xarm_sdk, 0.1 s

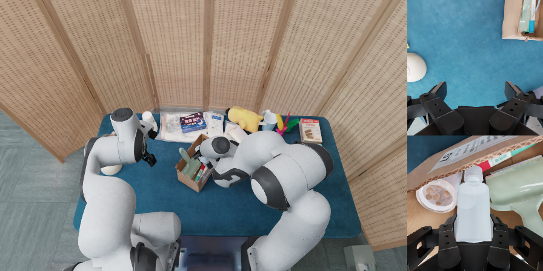R 432 85 132, 37 26 -89, -63 78 -3, 43. L 297 327 276, -1 0 -100, -44 -90 0, 85. Camera -145 39 1226, 52 3 -85, 7 -100 1
right.set_servo_cartesian([432.4, 84.7, 132.2, -177.8, 27.0, -140.1])
right.set_gripper_position(429)
left.set_servo_cartesian([296.9, 326.9, 276.3, 179.8, 0.4, -26.3])
left.set_gripper_position(849)

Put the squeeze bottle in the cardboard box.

right.set_servo_cartesian([432.4, 84.9, 132.1, -178.0, 27.0, -140.4])
right.set_gripper_position(34)
left.set_servo_cartesian([296.9, 327.0, 276.3, 179.8, 0.4, -26.4])
left.set_gripper_position(850)
